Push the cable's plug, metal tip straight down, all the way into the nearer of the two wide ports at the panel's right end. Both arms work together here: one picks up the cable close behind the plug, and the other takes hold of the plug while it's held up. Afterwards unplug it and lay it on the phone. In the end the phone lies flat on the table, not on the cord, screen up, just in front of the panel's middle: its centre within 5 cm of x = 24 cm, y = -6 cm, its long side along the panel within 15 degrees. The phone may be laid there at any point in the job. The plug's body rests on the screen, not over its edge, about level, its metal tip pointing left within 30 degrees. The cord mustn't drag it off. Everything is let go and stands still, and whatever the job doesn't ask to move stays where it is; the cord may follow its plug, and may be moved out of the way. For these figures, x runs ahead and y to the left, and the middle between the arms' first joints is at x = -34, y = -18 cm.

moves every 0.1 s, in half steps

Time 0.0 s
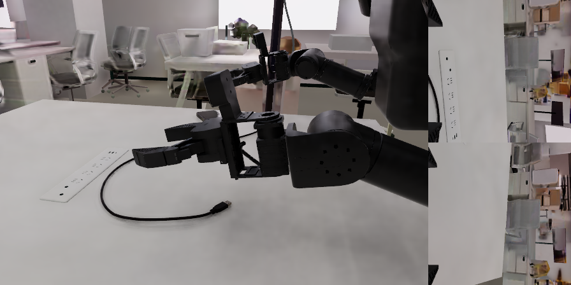C522 R495557531403525494494500600108e634550492 L463558394410523537538500592108e604553345

R500502500503496499500
R500504500504494497500
R501508503506488496500e515480556
R501508503510484494500e517474572
R503520504514476489500
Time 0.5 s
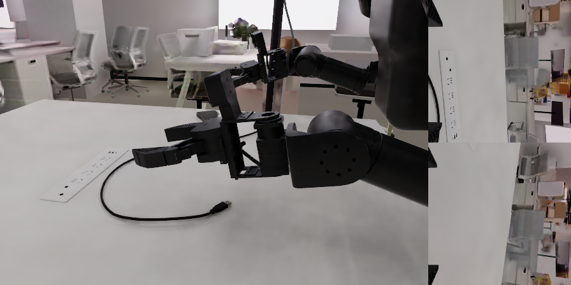C522 R495557532405528488486496599108e636547500 L463558394410523537538500592108e604553345

R502520496514470489500
R500518504516470490500
R500516504519470489500
R500516504519470489500
R498516504517468488500
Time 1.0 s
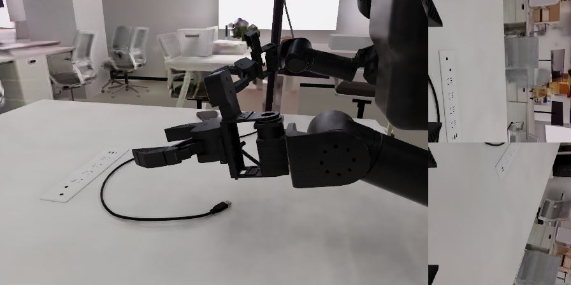C522 R496562531416542465455485588108e633539519 L463558394410523537538500592108e604553345

R498518504517468488500
R497516505518468491500
R500516504518468491500
R499516506517470488500
R497516505517470488500
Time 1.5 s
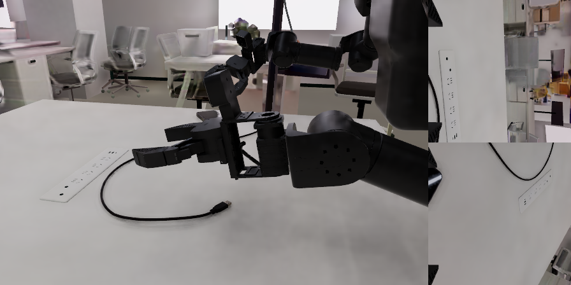C522 R497567531434556450430479568108e623531532 L463558394410523537538500592108e604553345

R498514504519468489500
R498516504519468489500
R497514505518468491500
R497514505516468490500
R497514505516470490500
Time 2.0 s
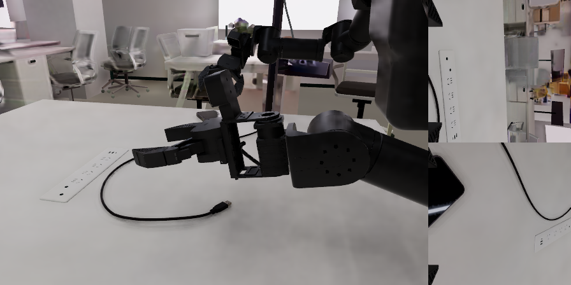C522 R498572532457570443411478540108e610524539 L463558394410523537538500592108e604553345

R495512506518470491500
R496512505518468491500
R494510504516468490500
R494510504516470490500
R492510503516470490500
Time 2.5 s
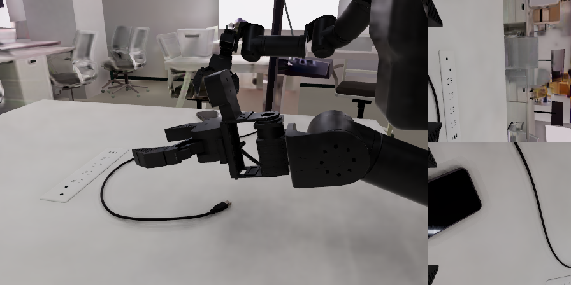C522 R499577533481582446402484510108e593520539 L463558394410523537538500592108e604553345

R493510501516468490500e429468495
R493510501515468492500e427464494
R498510508518470491500
R495506502512482494500
R494504499509482495500
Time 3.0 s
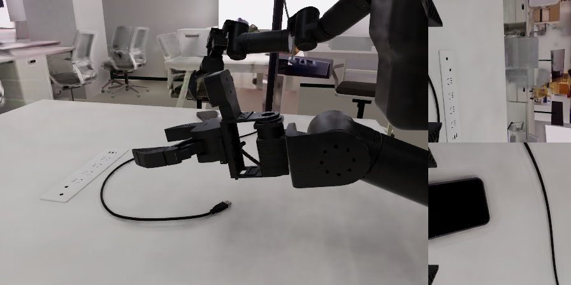C522 R499579533499589454401491486108e578515536 L463558394410523537538500592108e604553345

R500512504513476491500
R494504499507484494500e453468487
R492498498506488496500e459466487
R505508513512484493500
R499506502509486495500
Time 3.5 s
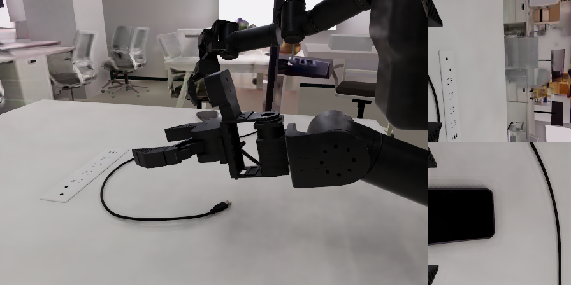C522 R500582534512592463405499468108e565508531 L463558394410523537538500592108e604553345

R495500497505492498500
Re473482483
Re479486488
Re483488490
Re485488490
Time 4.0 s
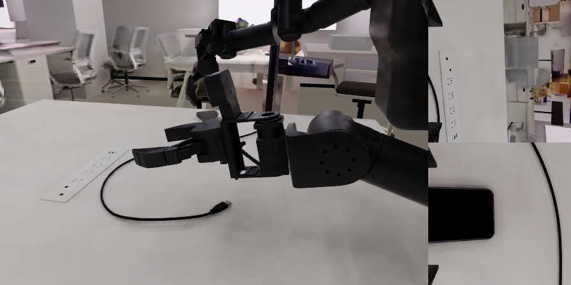C522 R499582534513593465406501466108e562506529 L463558394410523537538500592108e604553345

Re485488490
Re485490490
Re485490490
Re485490490
R503508499e477490483
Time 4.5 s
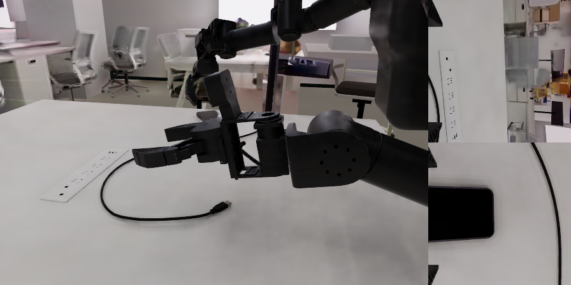C522 R499582534513593466406501466108e562506529 L463558394410523537538500592108e604553345

R501514503e475488479
R497518496e479490483
R496518489496504503500e490494493
R495506496
hold
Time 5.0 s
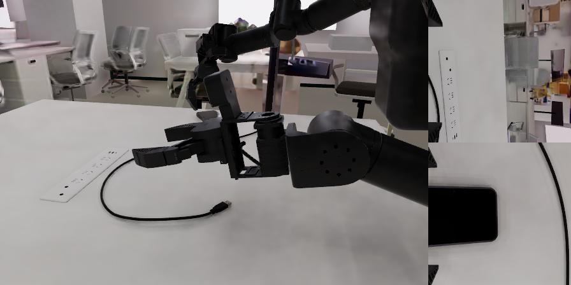C522 R500586534513593466406501466108e559506526 L463558394410523537538500592108e604553345

hold
hold
R499506502500498500488
R498512504500498500488
R502514501502500501490
R503510499500500500495
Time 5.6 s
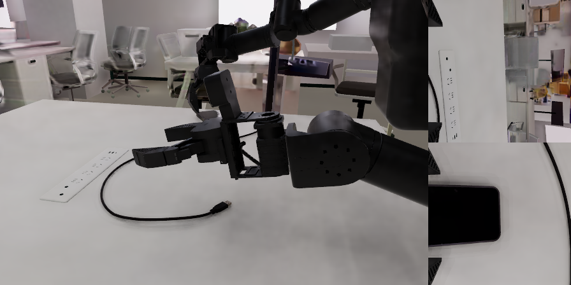C522 R499588534512594467406500467096e559506526 L463558394410523537538500592108e604553345

R503506499
hold
hold
R502508501499498497487
R504512500500500500487
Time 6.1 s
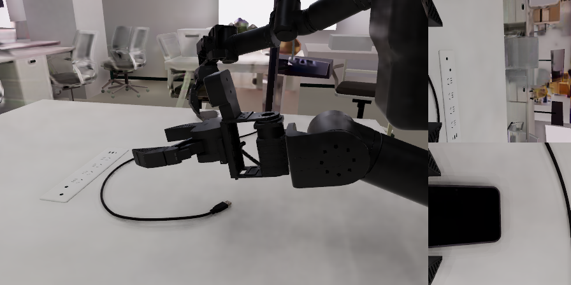C522 R500588534512594467406500467093e559506526 L463558394410523537538500592108e604553345

R504510500500500500490
R503506499
hold
hold
R501504498501500498488
